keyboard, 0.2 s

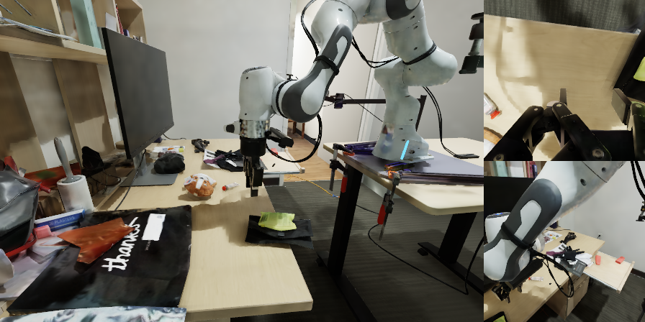R 31 321 622, -1 100 -1, 21 -1 -98, 56. Camera 397, 0 35 94, 100 0 0

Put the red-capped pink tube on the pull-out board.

> a23 f3 w45 q10 x8
